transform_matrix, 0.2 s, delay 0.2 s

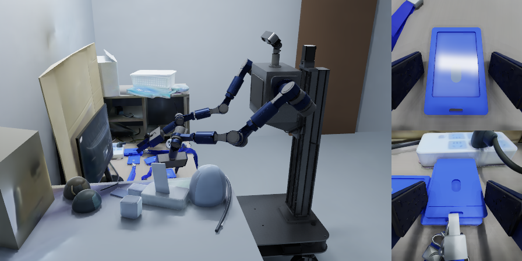R 750 -212 38, 84 0 -55, 0 -100 0, 67. L 581 88 19, 12 -61 -78, -98 -18 -1, 77. Camera 614 1772 869, -10 -93 -34, -99 11 0
right matrix: 0.548 0.005 0.837 0.750 0.004 -1.000 0.003 -0.212 0.837 0.002 -0.548 0.038; gripper: 0.067
left matrix: 0.133 -0.984 0.117 0.581 -0.772 -0.177 -0.610 0.088 0.621 -0.010 -0.783 0.019; gripper: 0.077

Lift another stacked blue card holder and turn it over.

right matrix: 0.540 0.003 0.842 0.750 0.003 -1.000 0.002 -0.213 0.842 0.002 -0.540 0.037; gripper: 0.058
left matrix: 0.133 -0.984 0.118 0.581 -0.771 -0.178 -0.611 0.088 0.622 -0.009 -0.783 0.019; gripper: 0.076
